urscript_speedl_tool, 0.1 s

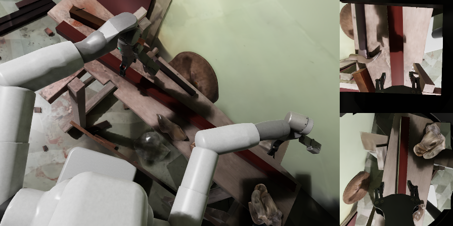R 741 784 80, 37 90 -21, -42 -4 -91, 72. L 105 862 396, 18 98 -3, -51 7 -86, 72. Camera 960, 31 92 23, 95 -32 0

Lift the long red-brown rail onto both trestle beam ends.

speedl(in_tool([-0.016, 0.080, 0.136, 0.01, -0.25, 0.29]), a=5) # right
rq_move(0) # right
speedl(in_tool([-0.006, -0.001, -0.004, 0.00, 0.00, 0.00]), a=5) # left
rq_move(0) # left
